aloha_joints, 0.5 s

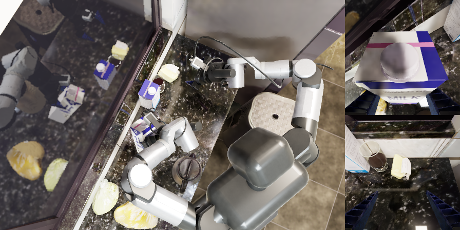R joints -72 -70 74 -101 -58 34 -52, 538 -175 135, 63 33 -70, 47 -88 0, 103. L joints -106 53 -94 -118 70 92 -4, 404 188 180, 45 39 -80, 9 -91 -40, 75. Camera 159 244 1541, 18 -15 -97, -61 -79 1
[-1.845, 0.920, -1.649, -2.067, 1.215, 1.614, -0.062, 0.73, -1.251, -1.224, 1.296, -1.760, -1.018, 0.600, -0.907, 1.00]

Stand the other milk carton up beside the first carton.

[-1.892, 0.914, -1.666, -2.138, 1.149, 1.613, -0.157, 0.35, -1.251, -1.224, 1.296, -1.760, -1.018, 0.600, -0.907, 1.00]
